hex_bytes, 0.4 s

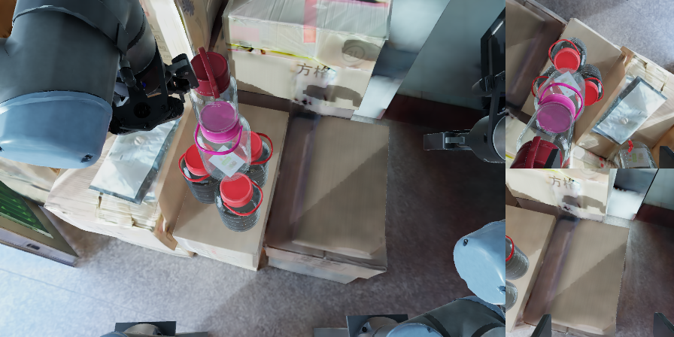R 372 558 322, 0 88 47, 100 -1 1, 87. L -167 438 325, -8 97 24, -94 0 -35, 87. Camera 1832, -2 90 43, 100 2 0

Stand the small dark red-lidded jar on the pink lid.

done
